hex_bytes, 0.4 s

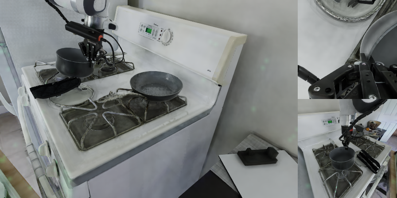R -241 335 778, -21 98 1, -91 -20 36, 6. Camera 420, 3 55 84, 100 -6 0

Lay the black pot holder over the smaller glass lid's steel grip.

8A18AC79588C73E7D9FFF
